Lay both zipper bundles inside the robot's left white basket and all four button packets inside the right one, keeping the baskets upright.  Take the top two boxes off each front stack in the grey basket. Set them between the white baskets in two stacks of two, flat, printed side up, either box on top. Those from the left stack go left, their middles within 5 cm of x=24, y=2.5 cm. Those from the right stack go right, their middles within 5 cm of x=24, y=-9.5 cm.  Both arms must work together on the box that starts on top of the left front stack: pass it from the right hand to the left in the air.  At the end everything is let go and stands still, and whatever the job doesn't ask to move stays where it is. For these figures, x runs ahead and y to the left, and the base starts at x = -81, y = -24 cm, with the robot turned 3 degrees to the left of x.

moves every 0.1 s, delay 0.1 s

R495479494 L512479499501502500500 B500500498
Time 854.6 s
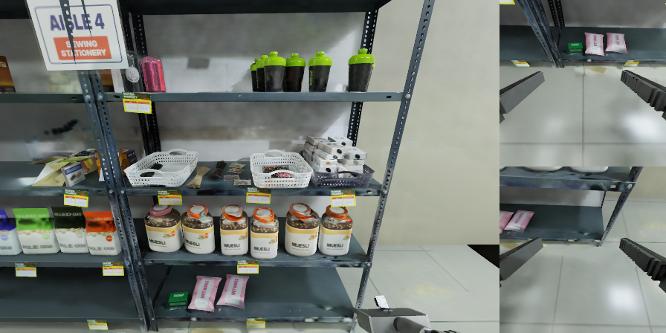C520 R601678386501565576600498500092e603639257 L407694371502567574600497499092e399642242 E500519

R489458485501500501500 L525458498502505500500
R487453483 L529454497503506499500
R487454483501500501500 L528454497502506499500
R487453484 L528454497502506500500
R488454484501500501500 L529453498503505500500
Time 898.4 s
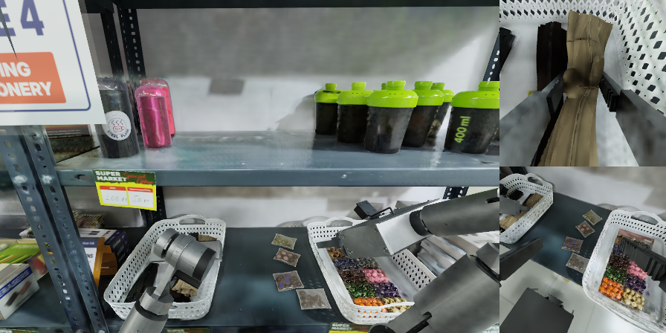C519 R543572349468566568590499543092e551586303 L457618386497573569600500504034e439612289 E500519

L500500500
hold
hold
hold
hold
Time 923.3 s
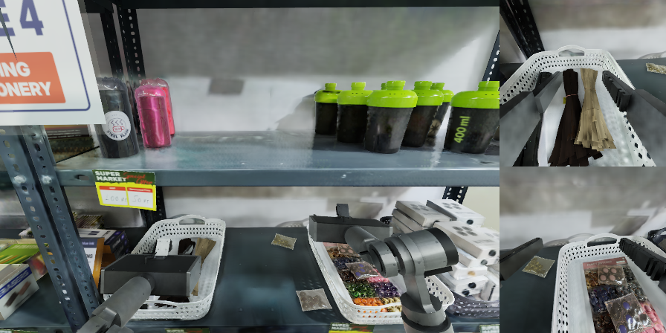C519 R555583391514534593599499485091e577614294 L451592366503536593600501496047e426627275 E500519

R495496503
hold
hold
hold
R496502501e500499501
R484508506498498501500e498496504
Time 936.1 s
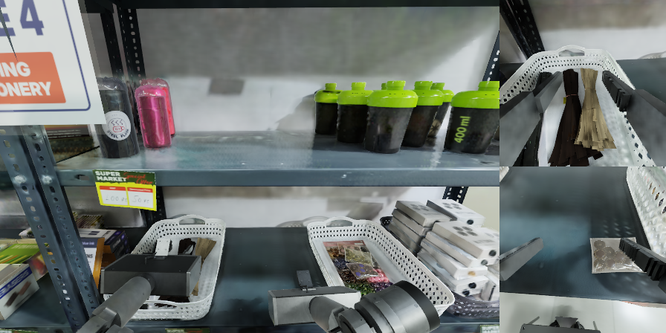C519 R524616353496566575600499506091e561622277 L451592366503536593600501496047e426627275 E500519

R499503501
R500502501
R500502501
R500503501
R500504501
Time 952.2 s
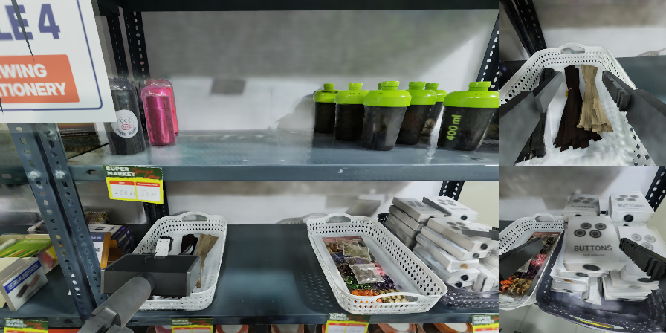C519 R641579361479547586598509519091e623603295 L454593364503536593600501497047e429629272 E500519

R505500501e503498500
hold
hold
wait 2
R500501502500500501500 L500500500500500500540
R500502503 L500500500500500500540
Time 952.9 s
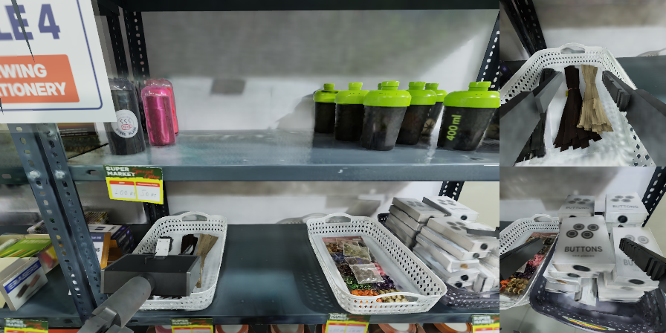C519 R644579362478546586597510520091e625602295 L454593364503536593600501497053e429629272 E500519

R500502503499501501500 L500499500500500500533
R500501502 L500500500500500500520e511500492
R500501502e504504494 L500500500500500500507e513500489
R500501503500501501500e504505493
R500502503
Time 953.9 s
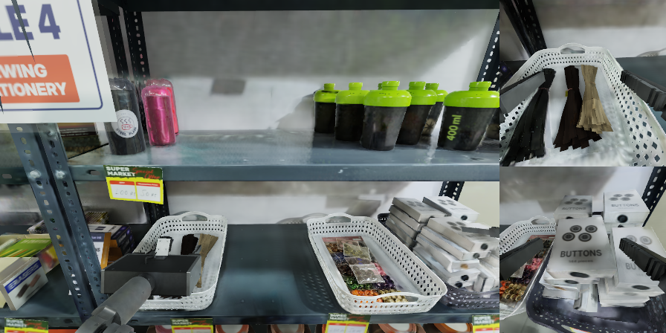C519 R644581365479546586598513517091e625604294 L454593364503536593600500497091e434629268 E500519

R500502502e505505493
R500503502 Le510499492
R499503502 Le510499492
R499503502
R500503501
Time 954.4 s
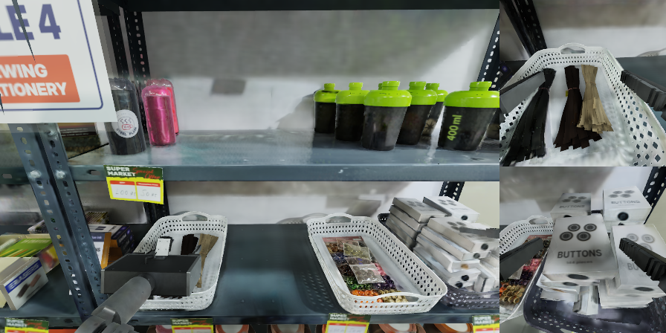C519 R644582366480547586598513516091e625605292 L454593364503536593600500497091e436629266 E500519

R499503501
R497503501
R497502501
R497502501e501504495
R497502501e502505495 Le506499496
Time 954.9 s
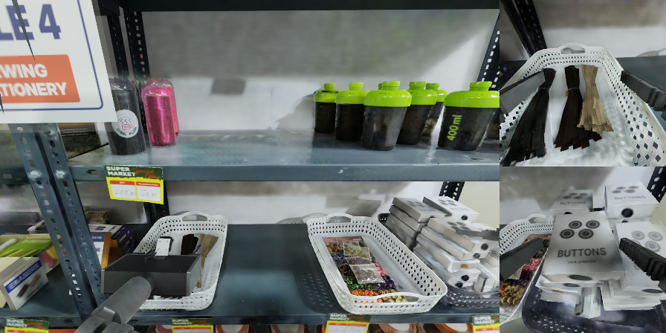C519 R643584367479547586598514516091e624606292 L454593364503536593600500497091e437629266 E500519

R499502500 Le506499496
R499502501
R499503502501500499500
R500503502
R500503502500500499500
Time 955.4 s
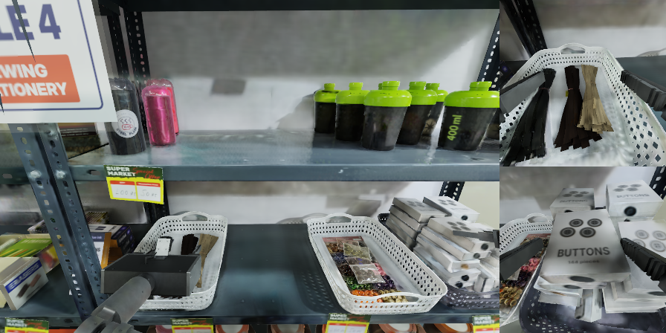C519 R642586367480547586598513516091e624608290 L454593364503536593600501497091e438629265 E500519

R500503502500500498500
R499502501
R500503502500500498500
R500503503501500497500
R500503502501500497500
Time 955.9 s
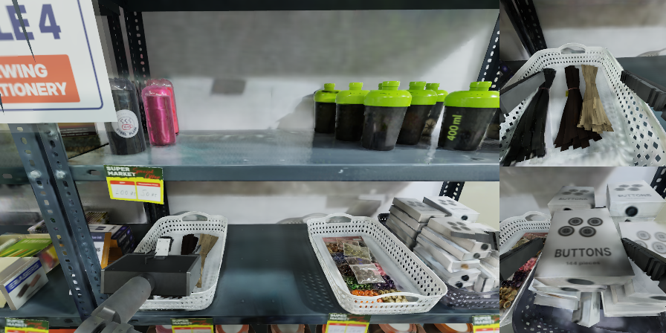C519 R642587368481546587598509517091e624610289 L454593364503536593600500497091e438629264 E500519

R501503502500500497500
R501503502500500496500
R500502501
R500502502
R500503503500500498500
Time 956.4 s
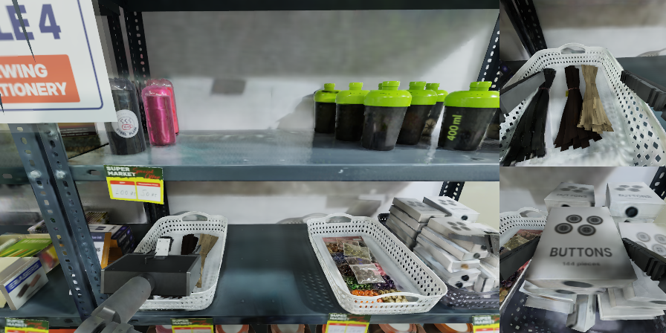C519 R642588369484547587599504516091e623611288 L454593364503536593600501497091e438629264 E500519

R500503502
R500503502501500498500
R500503502
hold
hold
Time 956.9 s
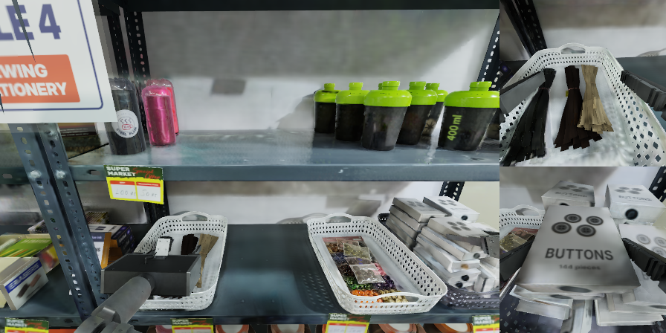C519 R642589371485546588599499517091e622613287 L454593364503536593600501497091e438629264 E500519

hold
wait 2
R500500500500500500460
R500500500500500500460
R500500500500500500460
R500500500500500500460
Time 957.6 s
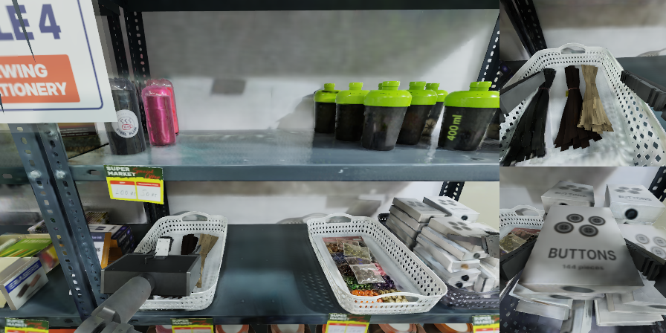C519 R643589371486546588599500517086e622612287 L454593364503536593600501497091e438629264 E500519

R500500500500500500460
R489483493502495500490
R477467486503491501490
R481476489503492501490
R488489494503494500490
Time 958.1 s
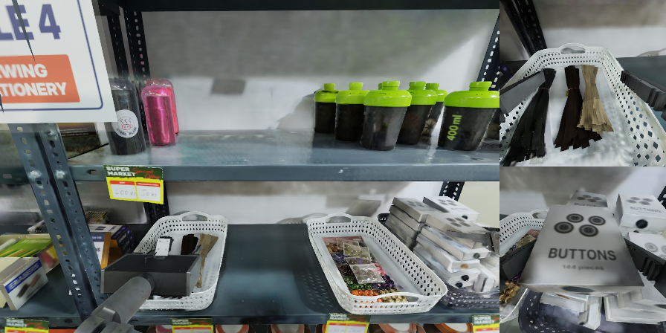C519 R636583367477544587597501525086e623609290 L454593364503536593600501497091e438629264 E500519

R489493494503495500490
R489493494503495501490
R490494495502495501490
R491495496502495500490
R492495496502496500490
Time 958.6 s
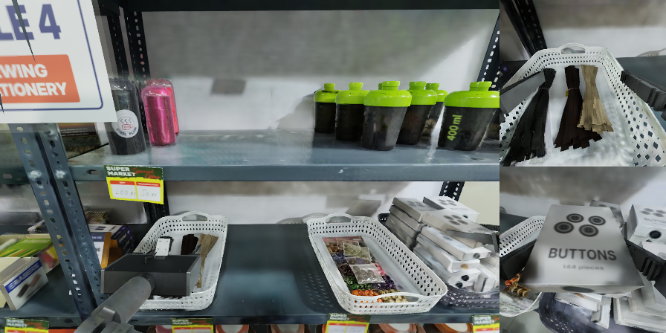C519 R631580364469541586594501534086e623608291 L454593364503536593600501497091e438629264 E500519

R493495496502497500490
R493496497502497500490
R494496497502497500490
R495496497501497500490
R495497498501497500490
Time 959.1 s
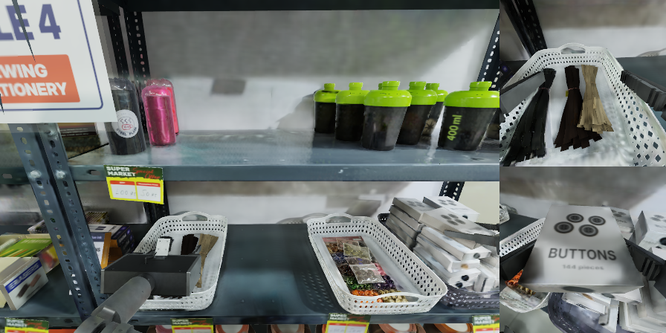C519 R627578362463538585592501540086e623608291 L454593364503536593600501497091e438629264 E500519

R495497498
R496497498501498500490
R496497498
R497497498501499500490
R497497499502498501490e503502496
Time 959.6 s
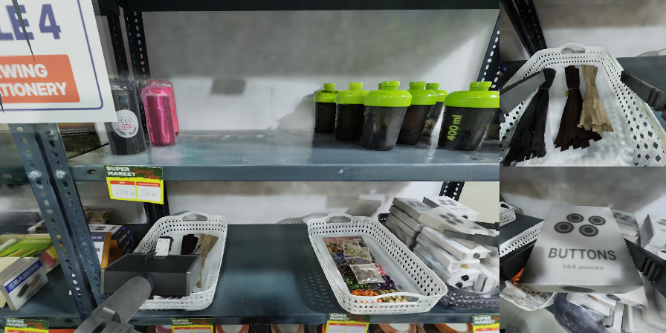C519 R625577361460537584590500543086e623608291 L454593364503536593600501497091e438629264 E500519

R497497499e504502496
R497498498501499500490
R497498498501498500490
R497498498
R497497499501498500490
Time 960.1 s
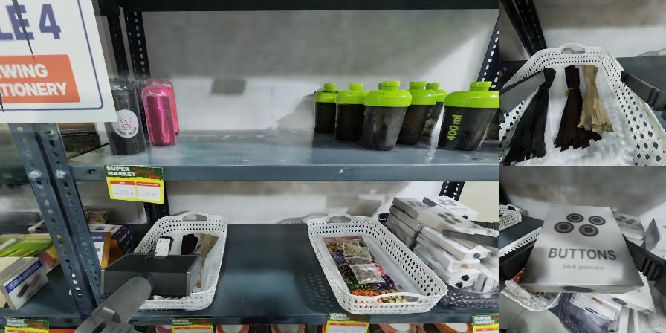C519 R622576360457535583589500546086e623608291 L454593364503536593600501497091e438629264 E500519

R497497499
R497497498
R497497499501499500490
R499498500
hold
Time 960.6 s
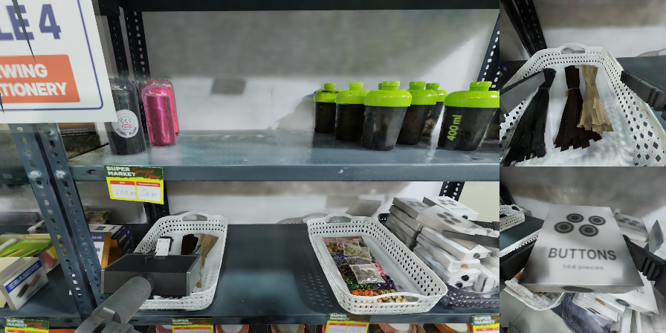C519 R621575359455534582588500548086e623608291 L454593364503536593600501497091e438629264 E500519

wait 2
R493501502500497499490e499499501
R473507508499489498490e493499505
R447513513498480497490e485499509
R425518514498472496490e478498512
R409522510498466495490e473497514
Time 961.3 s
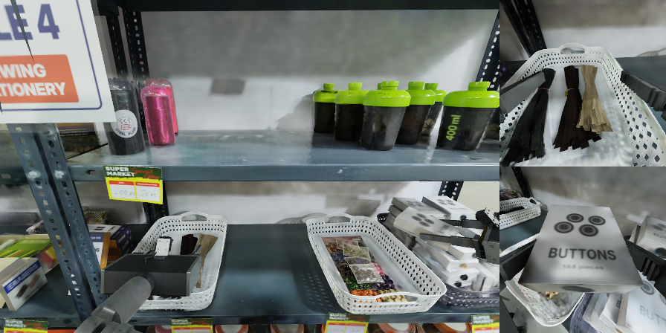C519 R604579363439538570575498566086e618608294 L454593364503536593600501497091e438629264 E500519

R399526502498462496490e470495515
R396528492498461497490e468495514
R400528482498463497490e467494513
R410528475498465497490e469493512
R424526472498470498490e472492510
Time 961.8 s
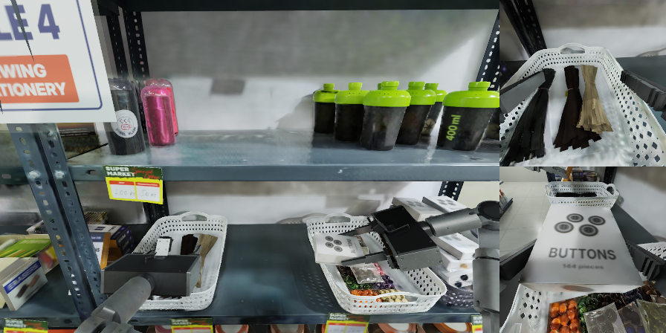C519 R551595359412546513513497599086e602605301 L454593364503536593600501497091e438629264 E500519

R441522473498476499490e477494507
R458517477498482499490e483495505
R477510486498490499490e490496503
R492503495499497500490e496499501
hold
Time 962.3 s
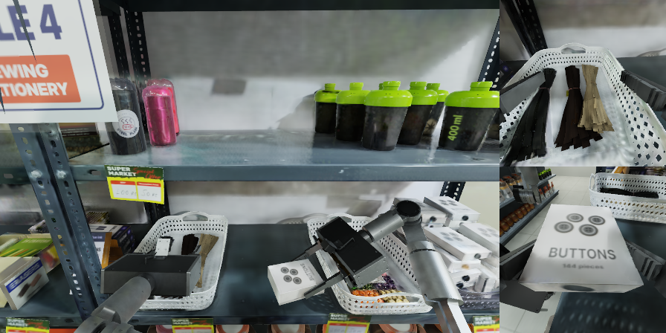C519 R526604348414547481478501598086e592602304 L454593364503536593600501497091e438629264 E500519

hold
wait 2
L502501500499501500500e500500501
L507503501498504500500e500499503
L513505502497509500500e500498505
L519505501496512499500e500497507
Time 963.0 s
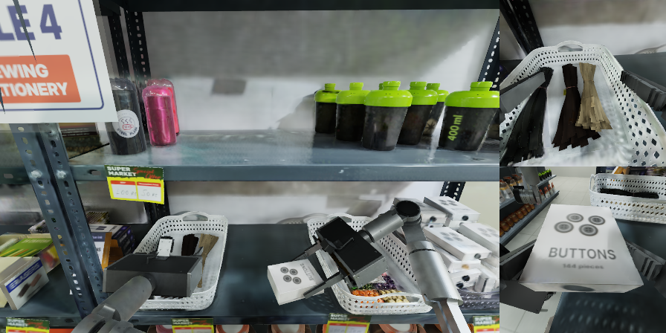C519 R526604348414547481478501598086e592602304 L456595364507538592600501492091e438628265 E500519

L525503499496515499500e500495510
L529500496496518499500e500494511
L531497493498520499500e501494511
L532492490500520499500e500494510
L530489487501519499500e501494511
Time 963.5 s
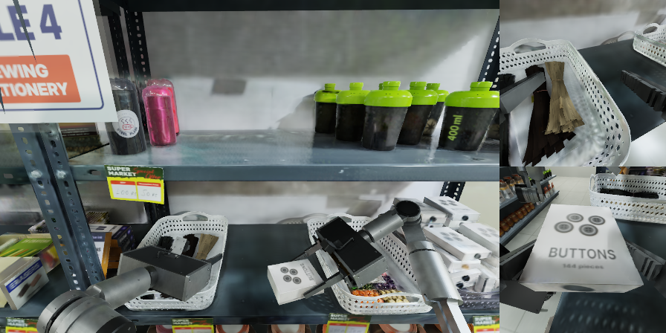C519 R526604348414547481478501598086e592602304 L471595362537543583592498460091e438626270 E500519

L526487486502518499500e501494510
L522487486502516499500e501494509
L516489488503512500500e500496506
L509493493502507500500e500498503
L503497498e500499501
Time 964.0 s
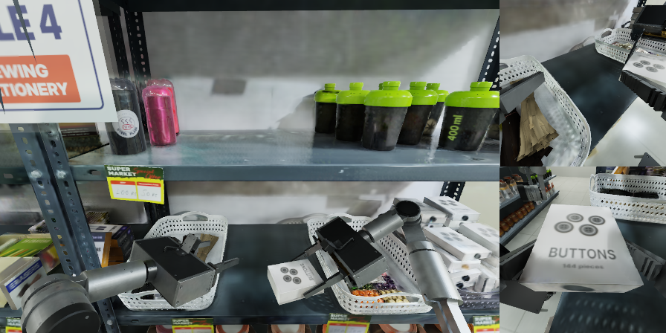C519 R526604348414547481478501598086e592602304 L482590355559539571577500436091e439623274 E500519

hold
hold
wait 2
L503501500500501501500e500500500
L511505500500505503500e501498502
L520510499499510504500e501496506
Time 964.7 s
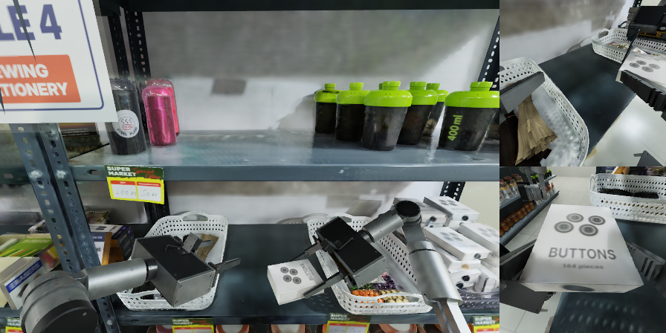C519 R526604348414547481478501598086e592602304 L484590355561540569575501434091e439623275 E500519

L527512497498515505500e501493509
L531512495498519505500e502490512
L532511493498520503500e502489513
L532508489498521501500e502489512
L530502487498521499500e502488513
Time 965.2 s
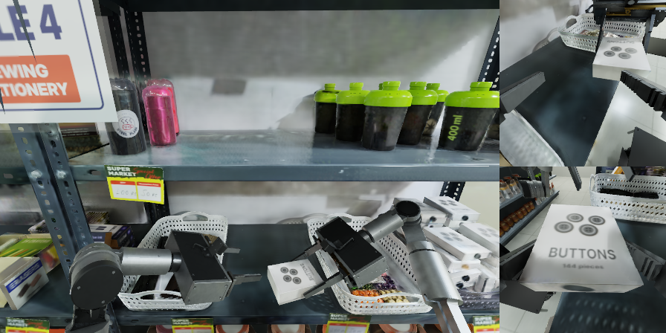C519 R526604348414547481478501598086e592602304 L500597352576547545549503413091e440619280 E500519

L526496486499520496500e502488512
L520494486499517495500e502490509
L514493489499512496500e502492507
L508494494500507497500e501495504
L503497498e500498502
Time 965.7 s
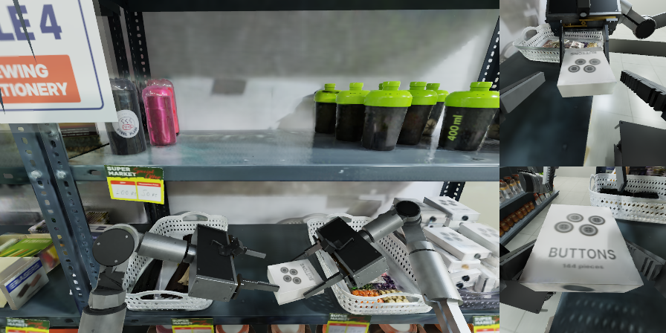C519 R526604348414547481478501598086e592602304 L511595345589543518520500402091e441614285 E500519

hold
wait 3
L501500500
L503501501
L503502501
L503502500e489504503
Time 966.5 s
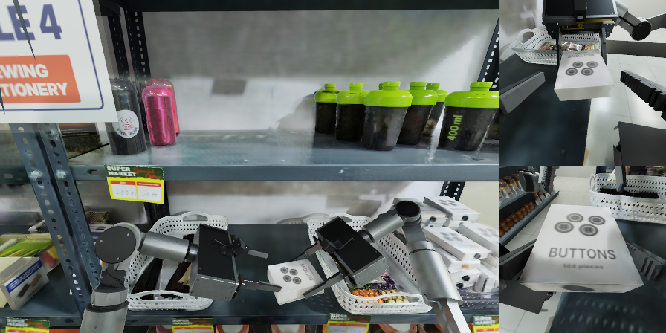C519 R526604348414547481478501598086e592602304 L512595345589542517519500402091e440614286 E500519

L503501500500499500500e487504504
L502502501
L503502501
L503502501
L503502501
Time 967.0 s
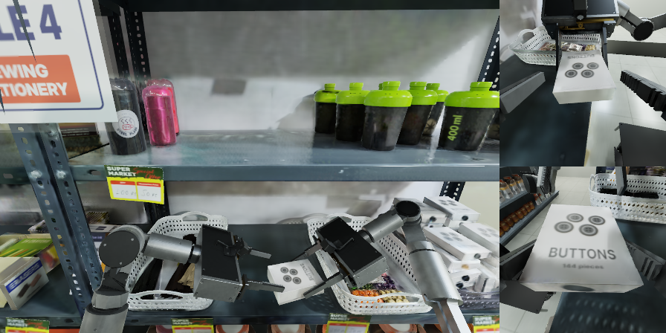C519 R526604348414547481478501598086e592602304 L514595345589542518520500402091e437615286 E500519

L503501500e492502502
L503501500500499500500e491502503
L502502501
L503502501
L503502501
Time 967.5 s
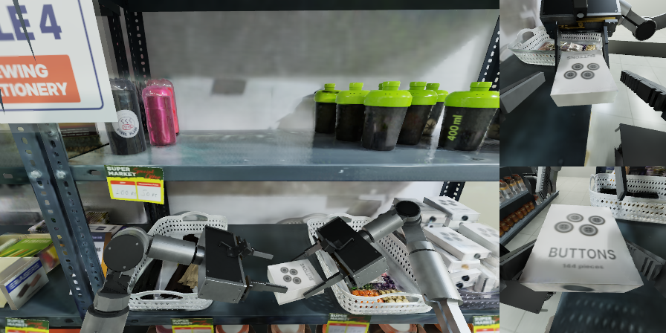C519 R526604348414547481478501598086e592602304 L515596346589542518520500402091e436616286 E500519

L503501500
L503501500500499500500
L503502501
L503502501e494501502
L503502500e493501503
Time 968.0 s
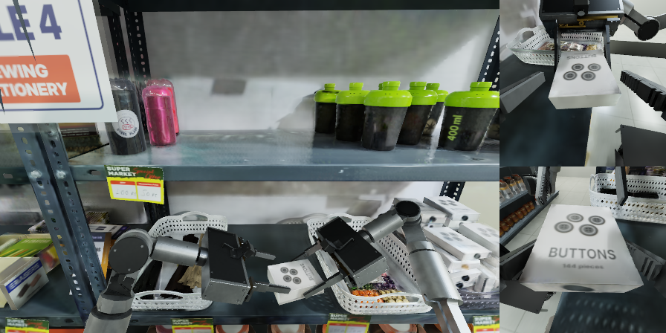C519 R526604348414547481478501598086e592602304 L517597346589542519521500402091e436616286 E500519

L501502501
L502502501
L503503500
L502503500
L502503500
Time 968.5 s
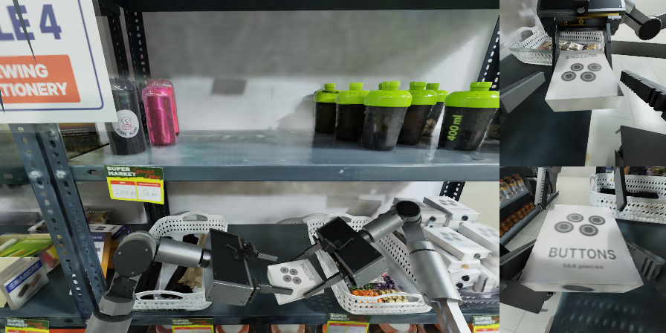C519 R526604348414547481478501598086e592602304 L518598346589542519521500402091e435617286 E500519

L502502501
L502502501
L502502500
L502503500
L502504501
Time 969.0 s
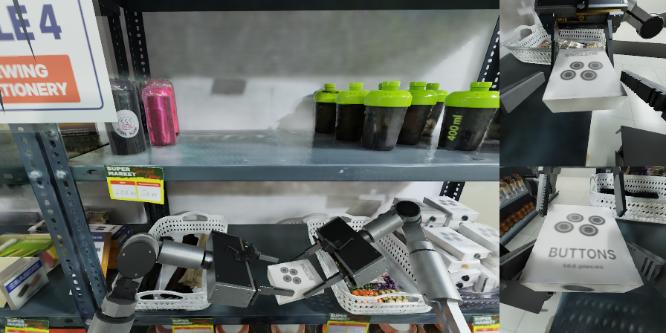C519 R526604348414547481478501598086e592602304 L519600346589542519521500402091e435617285 E500519

L502502500
L502502500e495501501
L502503501e495501501
L501504501
L502503500
